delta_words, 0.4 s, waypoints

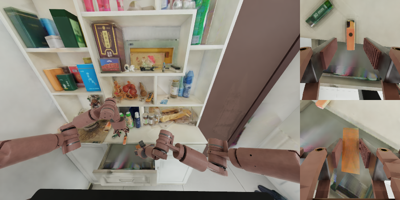R -81 599 364, -36 77 54, 83 0 56, 30. L -213 543 439, -1 98 18, 100 -1 10, 46. Base. Camera 623, 0 48 88, 100 1 0

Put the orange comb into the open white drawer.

R left 7 down 78 near 7 ccw 1 close 30 L tipaway 0 open 1 B500500501
